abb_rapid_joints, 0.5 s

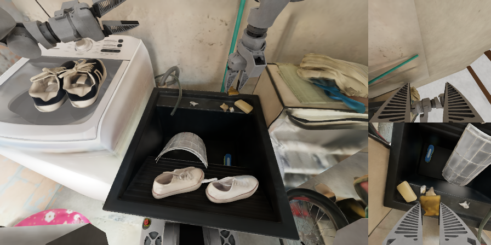R joints 57 -44 -109 -82 -15 58 64, 570 -194 138, 16 1 -99, -12 99 -1, 42. L joints -27 55 70 -43 -106 69 -68, 654 193 401, 35 -93 12, -35 -1 94, 80. Base. Head 0 51. Camera 46 23 546, 64 -1 -77, -2 -100 -1
T_ROB_R: MoveAbsJ [56.5,-43.9,-109.3,-81.9,-14.6,57.8,63.7], vmax, fine, tool0;
T_ROB_R: g_MoveTo 41.9;
T_ROB_L: MoveAbsJ [-26.8,54.9,70.2,-43.0,-105.8,69.0,-68.3], vmax, fine, tool0;
T_ROB_L: g_MoveTo 79.6;
Set_base [0.0,0.0,0.0];
Set_head [0.0,50.7];

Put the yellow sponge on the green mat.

T_ROB_R: MoveAbsJ [72.0,-51.5,-121.1,-84.5,-4.2,61.3,68.0], vmax, fine, tool0;
T_ROB_R: g_MoveTo 39.3;
T_ROB_L: g_MoveTo 81.6;
Set_base [0.0,0.1,0.0];
